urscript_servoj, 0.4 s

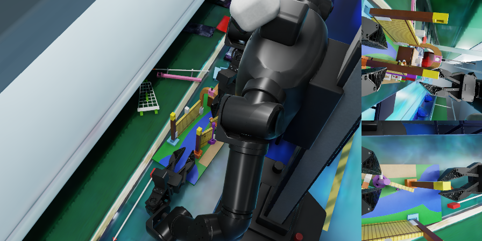R joints -18 -43 49 -157 -56 89 -11, 161 -11 161, 10 50 -86, 98 -18 1, 20. L joints 13 45 -28 -75 39 -40 -74, 205 147 111, 1 -100 -5, -99 -2 12, 28. Camera -68 731 1265, 26 -50 -83, -89 -46 0
servoj([-0.3142, -0.7578, 0.8609, -2.7380, -0.9787, 1.5489, -0.1966]) # right
rq_move(200) # right
servoj([0.2297, 0.7918, -0.4880, -1.3127, 0.6863, -0.6896, -1.3002]) # left
rq_move(177) # left

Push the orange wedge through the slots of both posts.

rq_move(201) # right
servoj([0.4500, 0.9839, -0.4276, -1.6009, 0.7176, -0.4900, -0.9308]) # left
rq_move(171) # left
